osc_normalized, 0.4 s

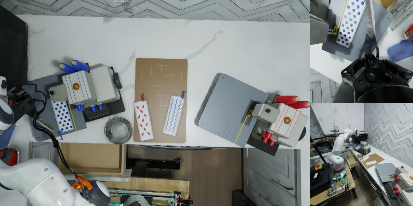R 528 501 159, -1 0 -100, -72 69 0, 22. Camera 536 -60 1147, 3 0 -100, 7 -100 0

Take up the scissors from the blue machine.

[-0.005, -0.006, -0.207, 0.000, 0.000, 0.000, 1.00]
